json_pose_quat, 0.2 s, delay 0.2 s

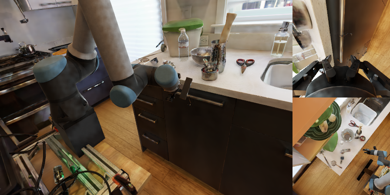R 435 -244 -29, 70 34 -63, -67 0 -74, 69. Camera -165 -643 369, 60 62 -51, 65 -74 -13
{"arm": {"position": [0.435, -0.244, -0.029], "rotation": [0.394, -0.687, 0.586, -0.171], "gripper": 0.069}}

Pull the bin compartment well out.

{"arm": {"position": [0.451, -0.236, -0.045], "rotation": [0.395, -0.687, 0.586, -0.170], "gripper": 0.028}}
